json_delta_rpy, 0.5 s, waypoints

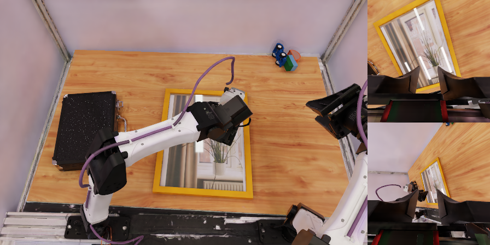R 246 -319 325, 84 22 -50, -29 -60 -74, 54. L 271 -75 160, 59 -19 -79, -40 -91 -7, 53. Camera -171 12 950, 51 3 -86, 2 -100 -2

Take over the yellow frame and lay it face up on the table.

{"right": {"position": {"x": -0.1, "y": 0.1, "z": 0.4}, "rotation": {"roll": 0.3, "pitch": 0.1, "yaw": -0.5}, "grip": 0.60}, "left": {"position": {"x": 0.1, "y": -6.6, "z": 19.3}, "rotation": {"roll": -4.7, "pitch": 0.1, "yaw": -1.4}, "grip": 0.58}}
